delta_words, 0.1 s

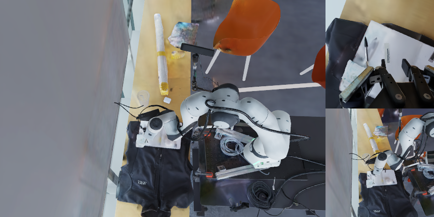R -71 1510 615, -10 94 32, 95 0 31, 39. Camera 1590, 0 89 45, 100 0 0

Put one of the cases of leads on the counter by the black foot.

R left 6 down 1 near 3 ccw 1 close 1
